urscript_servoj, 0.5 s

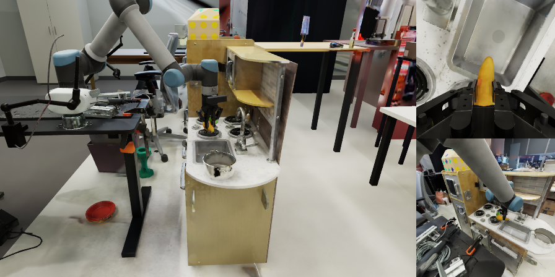R joints -200 -42 93 -141 -90 44, 670 -105 155, 1 0 -100, -90 -44 0, 21. Camera 637 -1316 612, 2 92 -40, 100 -2 0
servoj([-3.4959, -0.7352, 1.6229, -2.4624, -1.5701, 0.7641])
rq_move(192)

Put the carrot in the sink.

servoj([-3.6164, -0.5608, 1.4327, -2.4388, -1.5729, 0.3856])
rq_move(255)
